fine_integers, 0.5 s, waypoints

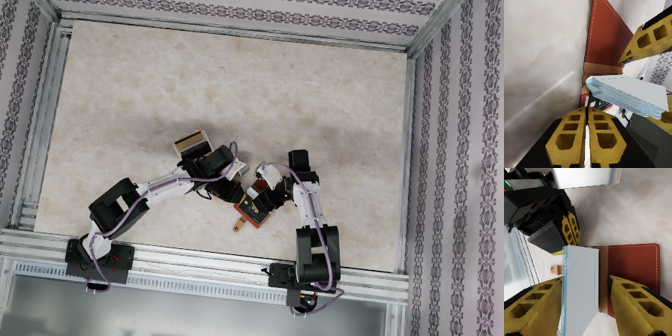R 224 -158 40, -12 60 -79, 71 -50 -49, 52. L 214 -93 16, -27 -65 -71, -28 -65 70, 0. Camera 55 -150 1451, 18 2 -98, 11 -99 0
22424,-15846,4039,-22719,-10146,-1843,5181,21352,-9269,1635,23193,-4738,-1827,0

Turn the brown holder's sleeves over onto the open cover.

21529,-15575,4282,-22260,-9906,-1445,5248,21234,-8785,1151,23419,-4587,-1942,0
